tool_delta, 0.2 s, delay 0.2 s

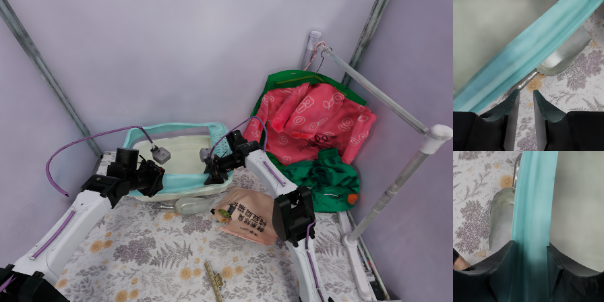R -85 701 496, -89 43 -15, -23 -15 96, 33. L -241 655 438, 38 69 62, 81 9 -59, 17. Camera 873, 0 74 67, 100 1 0

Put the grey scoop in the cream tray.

R498501502500500500467 L470534500483510536517
